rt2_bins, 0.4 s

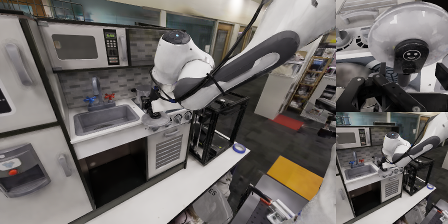R 609 144 563, 48 -15 -87, 29 96 0, 73. Camera 154 464 859, 66 -58 -48, -64 -77 5

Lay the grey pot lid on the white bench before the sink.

0 133 126 120 128 128 128 159
